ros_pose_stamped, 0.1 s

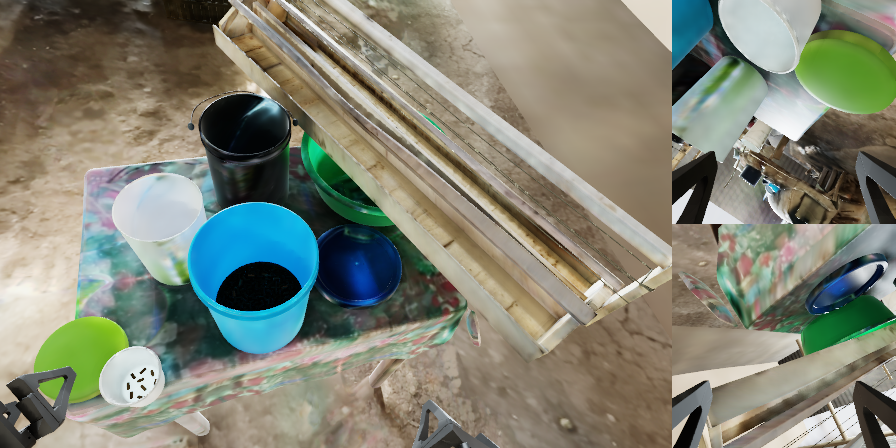R 323 -254 154, 78 2 -63, 31 86 41, 89. L 321 267 153, 73 -6 -68, -40 76 -51, 89. Base. Camera 239 -44 711, 56 -5 -83, 6 -99 11
right_pose: {position: {x: 0.3235, y: -0.2539, z: 0.1541}, orientation: {x: 0.237, y: 0.870, z: 0.124, w: 0.414}}
right_gripper: {position: 0.0891}
left_pose: {position: {x: 0.3206, y: 0.2667, z: 0.1527}, orientation: {x: -0.302, y: 0.864, z: -0.165, w: 0.366}}
left_gripper: {position: 0.0893}
base: {forward: 0.0000, left: 0.0000, turn_left: 0.000}

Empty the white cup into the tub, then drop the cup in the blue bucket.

right_gripper: {position: 0.0890}
left_pose: {position: {x: 0.3197, y: 0.2689, z: 0.1515}, orientation: {x: -0.345, y: 0.856, z: -0.197, w: 0.331}}
left_gripper: {position: 0.0892}
base: {forward: 0.0000, left: -0.0003, turn_left: 0.000}
